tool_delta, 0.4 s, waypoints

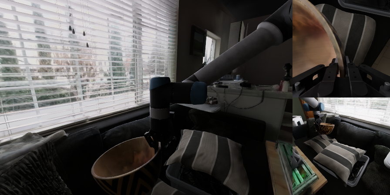R 49 323 418, 0 100 -6, 93 -2 -37, 11. Camera 726, 0 21 98, 100 2 0

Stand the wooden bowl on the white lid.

R533599347527507501489
